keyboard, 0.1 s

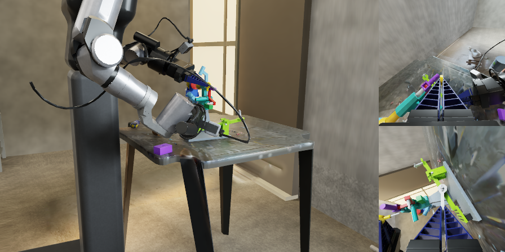R 36 262 1207, 37 28 89, -35 93 -14, 7. L 59 122 1228, 86 37 -34, -41 13 -90, 7. Camera 325, 0 22 98, 100 0 0

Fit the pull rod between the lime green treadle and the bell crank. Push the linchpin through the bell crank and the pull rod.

R> d1 r2 w1 k1 e1 j3 x7 L> x7
